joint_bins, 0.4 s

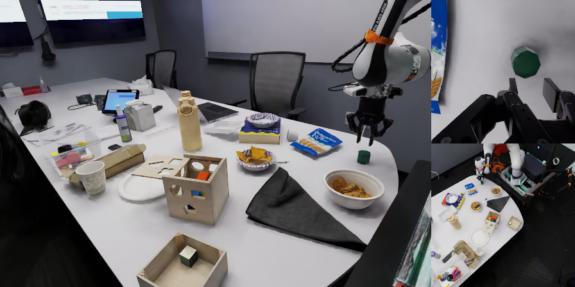R joints -59 25 7 -144 -14 169 -129, 297 -340 91, 0 -2 -100, -100 1 0, 35. Camera 68 550 483, 68 -60 -42, -68 -73 -8

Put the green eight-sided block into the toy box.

128 128 128 128 128 128 128 104
